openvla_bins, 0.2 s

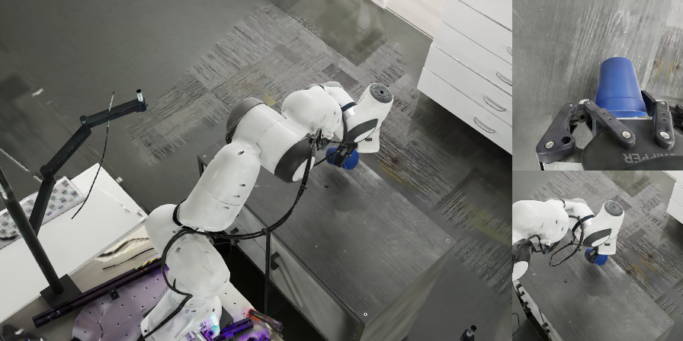R 275 -43 1978, -17 47 87, 62 -64 47, 71. Camera 2017, 0 -57 -82

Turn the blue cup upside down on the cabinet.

127 132 133 149 105 144 91
